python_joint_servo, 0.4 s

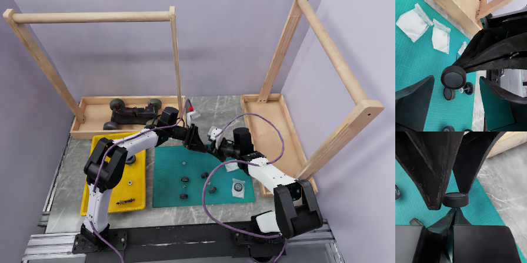R joints 13 78 38 5 -39 -31, 323 -131 123, 47 77 -44, 88 -47 11, 1. L joints -35 124 88 2 59 -20, 337 -103 135, -12 -95 -29, -67 -14 73, 65. Camera -156 -49 972, 57 -3 -82, -5 -100 1
right.servo_j([0.228, 1.369, 0.672, 0.085, -0.686, -0.542])
right.gripper.move(0.001)
left.servo_j([-0.612, 2.160, 1.528, 0.032, 1.027, -0.343])
left.gripper.move(0.065)

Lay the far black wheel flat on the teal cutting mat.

right.gripper.move(0.000)
left.servo_j([-0.614, 2.172, 1.532, 0.039, 1.016, -0.355])
left.gripper.move(0.025)
